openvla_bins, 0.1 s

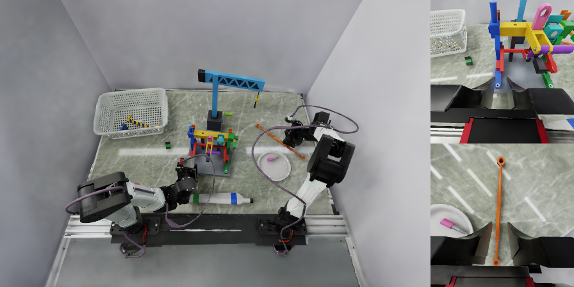R 360 -24 1069, -55 -8 83, 65 -67 36, 38. L -107 90 936, 11 -76 65, 99 11 -4, 30. Camera 952, 2 -50 -86

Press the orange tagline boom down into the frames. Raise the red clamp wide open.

128 127 128 128 128 128 110 128 128 128 128 128 128 87
